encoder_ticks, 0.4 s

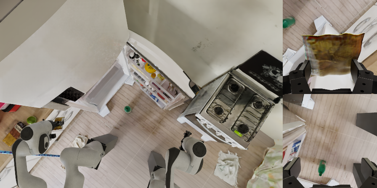R joints 1 -41 1 -153 1 114 46, 337 -293 315, 3 1 -100, -100 0 -3, 85. L joints 15 -77 51 -165 48 103 134, 133 578 262, 17 7 -98, -47 88 -2, 55. Camera 339 8 1475, 17 7 -98, 36 -93 0
2060,1581,2054,310,2061,3339,2570,85,2221,1166,2625,174,2600,3224,3573,55

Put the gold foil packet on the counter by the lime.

2060,1581,2054,310,2061,3339,2570,85,2185,1255,2795,219,2735,3367,3597,16
